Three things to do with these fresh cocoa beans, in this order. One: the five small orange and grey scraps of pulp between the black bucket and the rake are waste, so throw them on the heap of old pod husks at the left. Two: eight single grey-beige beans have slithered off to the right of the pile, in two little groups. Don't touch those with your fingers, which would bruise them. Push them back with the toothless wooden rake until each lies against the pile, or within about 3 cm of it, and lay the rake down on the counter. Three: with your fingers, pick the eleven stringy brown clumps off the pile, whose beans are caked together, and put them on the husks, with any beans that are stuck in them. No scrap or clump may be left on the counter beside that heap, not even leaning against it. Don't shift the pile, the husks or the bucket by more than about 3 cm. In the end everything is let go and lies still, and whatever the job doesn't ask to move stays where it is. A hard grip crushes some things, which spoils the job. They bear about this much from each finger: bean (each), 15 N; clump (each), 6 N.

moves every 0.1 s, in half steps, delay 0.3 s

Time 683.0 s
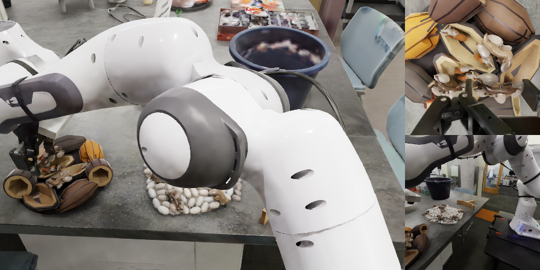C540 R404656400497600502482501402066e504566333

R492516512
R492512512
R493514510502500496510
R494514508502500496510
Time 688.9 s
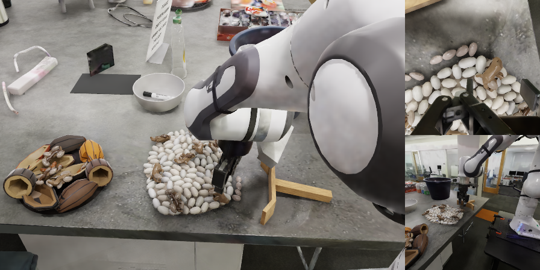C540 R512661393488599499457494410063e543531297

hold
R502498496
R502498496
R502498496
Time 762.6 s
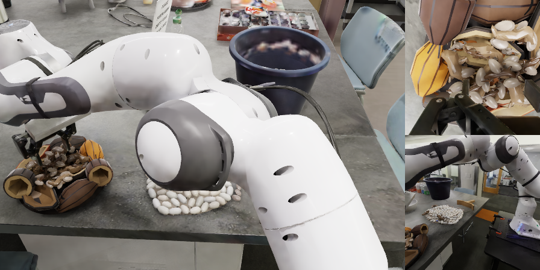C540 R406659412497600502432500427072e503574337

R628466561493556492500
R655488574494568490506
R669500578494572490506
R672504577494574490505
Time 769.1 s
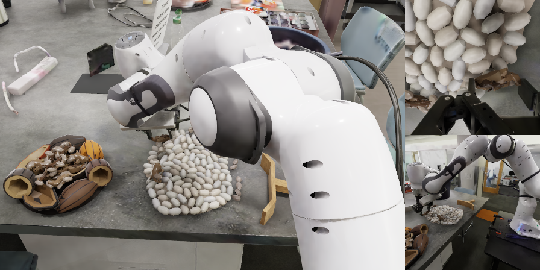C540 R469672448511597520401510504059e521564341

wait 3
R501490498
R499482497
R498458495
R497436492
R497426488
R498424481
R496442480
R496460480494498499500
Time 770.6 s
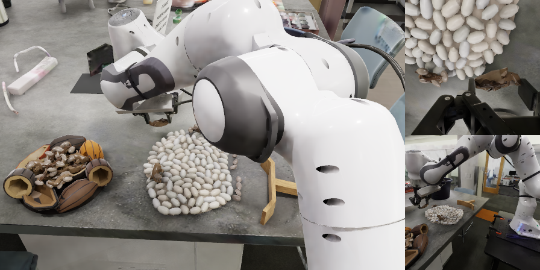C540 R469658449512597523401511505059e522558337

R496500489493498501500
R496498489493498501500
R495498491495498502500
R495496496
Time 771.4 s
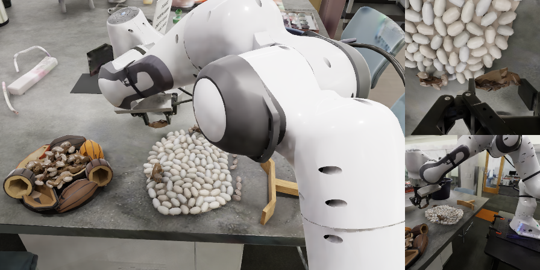C540 R468658447512597521401511504059e522557337

R500502504
hold
hold
hold
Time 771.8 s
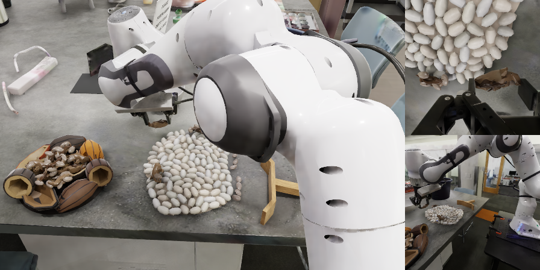C540 R468657446511597520401511504059e522557336

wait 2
R489494495
R482486487497498501500
R453470464496496500500
R430456442496494500500
R397454414490486502500
R373458389486478502500
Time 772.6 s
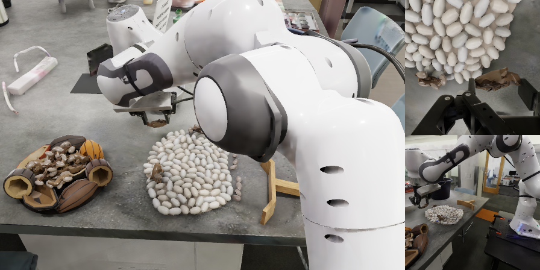C540 R467656446511598519401510503059e522557336

R362472375483474503500
R359484373483472503500
R361494377483472503500
R363498382485472504500
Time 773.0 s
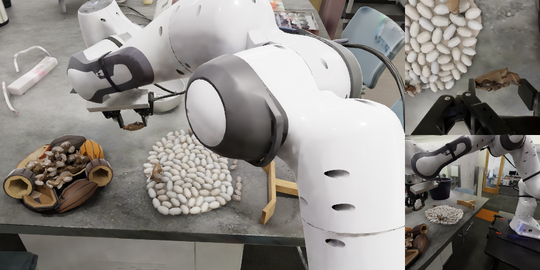C540 R450651433507599514400508494059e519556333

R375502399485474504500
R384508412487478505500
R409520439489482504500
R431530459491486505500
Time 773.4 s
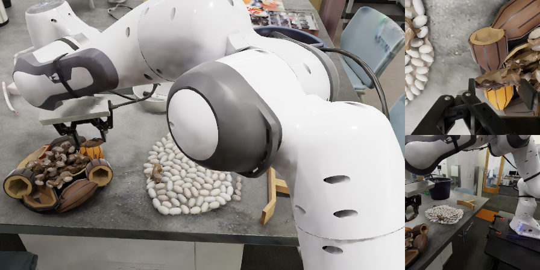C540 R428648413503600506402504479059e514556330

R453546478495492502500
R469558490
R479558497
R485552504
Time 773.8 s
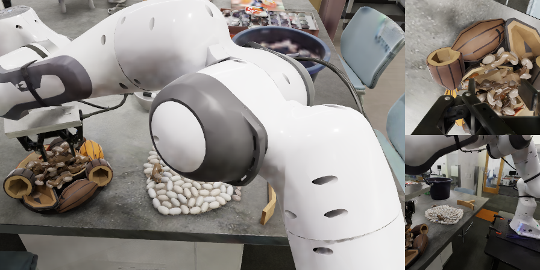C540 R415650401500600500405500469059e509558329

R487536509
R489522510
R490512511
R490506511
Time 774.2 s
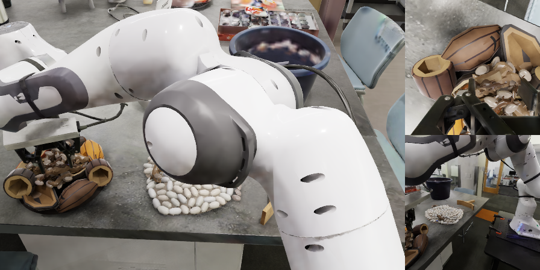C540 R413657399501600497405500468059e507562331

R490506511506500501512
R490508511506500501512
R493508510504500500510
R497508507
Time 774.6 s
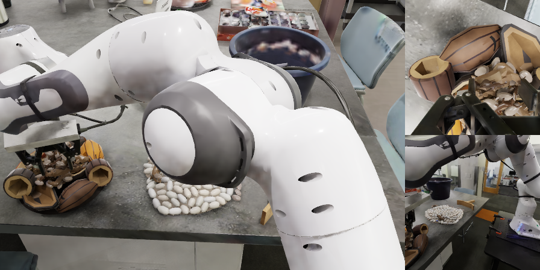C540 R412658399500600497405499468060e507562331

R499506506
R502504505
R502500505
hold
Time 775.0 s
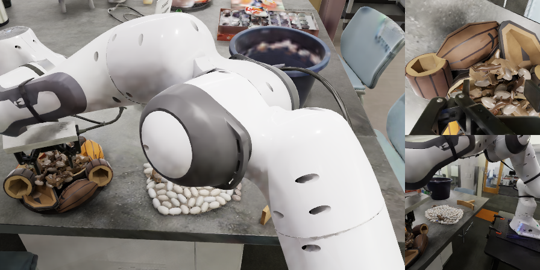C540 R411659399500600498405499467071e506563331

hold
hold
hold
hold
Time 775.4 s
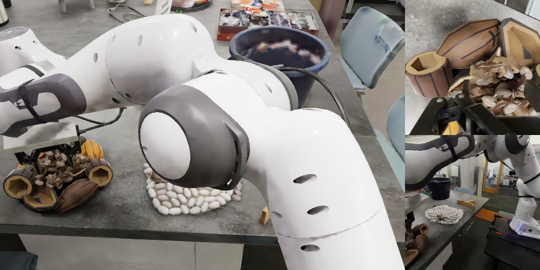C540 R411659400500600499405499467071e506563331

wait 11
R503484499
R503468499
R520448509
R539434521499500502500
R581442545497500505500
R616458564497500507500
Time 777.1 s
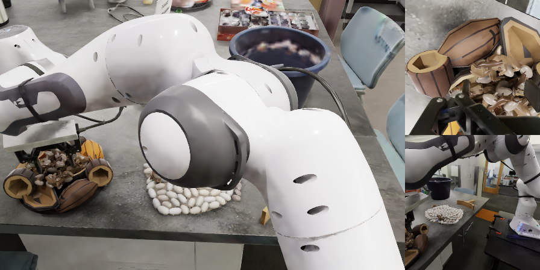C540 R411657401500600499405500468071e506563331

R647478576495498511512
R662492579492498512512
R664498580494496513510
R661498576495496515500
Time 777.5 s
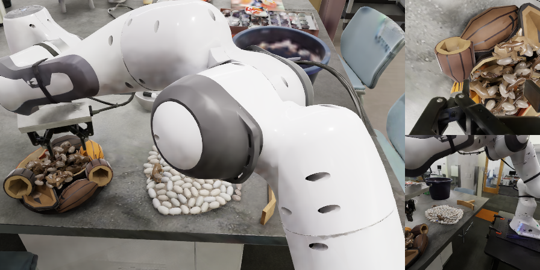C540 R421651410500600501405500470073e511560332

R655498575497496516500
R653496575498496514500
R651496578498496514500
R650494580498496514500
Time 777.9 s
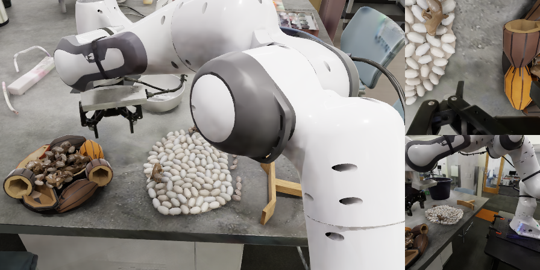C540 R446651425496600497404496471083e522557336

R647496583499498517500
R644496588499498517500
R630496586499496517500
R617500584498496514500
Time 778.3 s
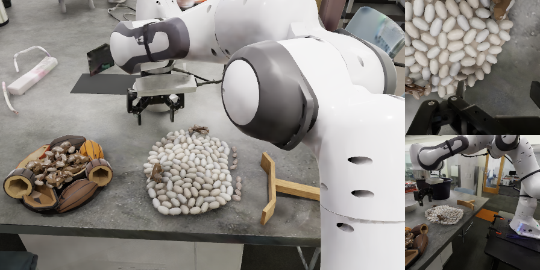C540 R471652439493600496404492472083e531556339

R583510568496496514500
R556518555496496514500
R522540537498494513500
R502558523499494511500
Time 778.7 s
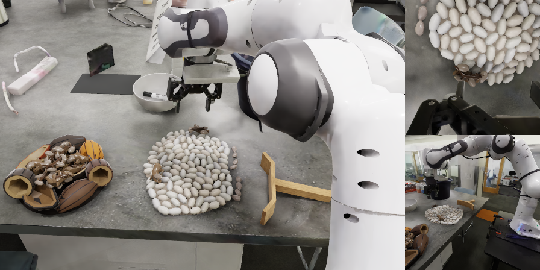C540 R493652451489599496404488474083e539559343

R490558513500494509500
R486550511502494510500
R486530511503496508500
R488510512503496508500
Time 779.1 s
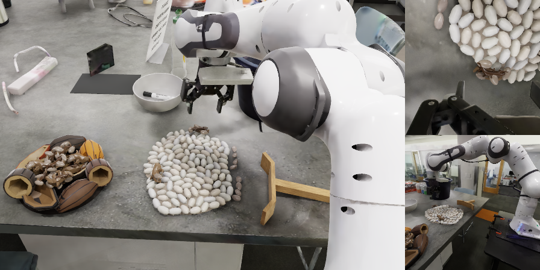C540 R500658456487599494405486474083e542564347

R490498511506496507500
R492494512506496507500
R493494510506496507500
R494494508504496506500
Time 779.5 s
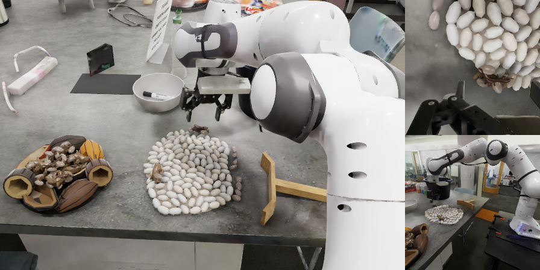C540 R499664456486599492405485474083e541567349

R497496507502496505500
R500498504
hold
hold
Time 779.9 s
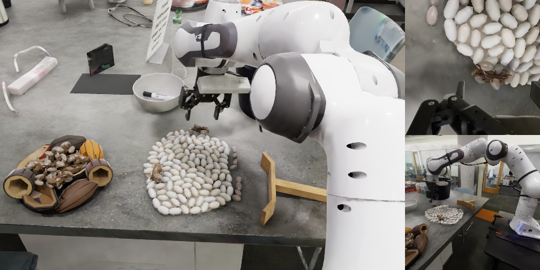C540 R498663457484599494405483472083e541567349

hold
hold
hold
R496514498500500500492
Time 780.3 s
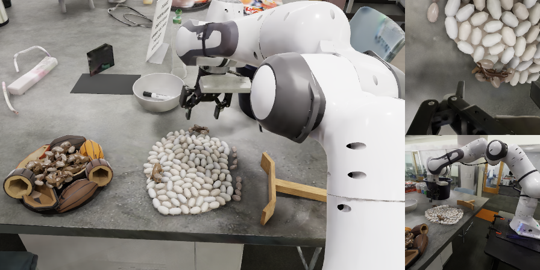C540 R498663457483598494406482471083e542567349

R495526497500500500492
R492544498500500500494
R491560496
R492562494
R494556493
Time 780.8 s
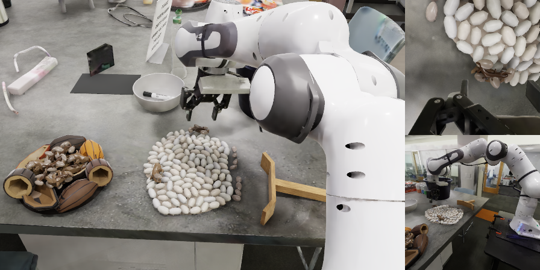C540 R497664457483598494406482471075e541567349

R498536495
R500518496
R503506495
R503500495
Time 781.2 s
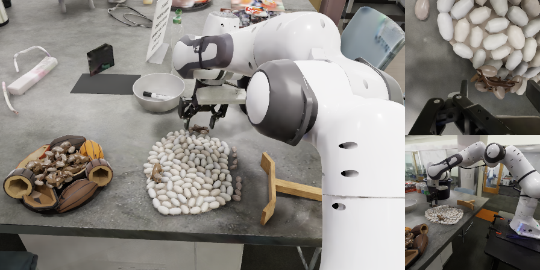C540 R496672457483598494406482471076e541570351

R503500495
R503500495
R503500495
R503500495
R503500495
R504498497
R504496497
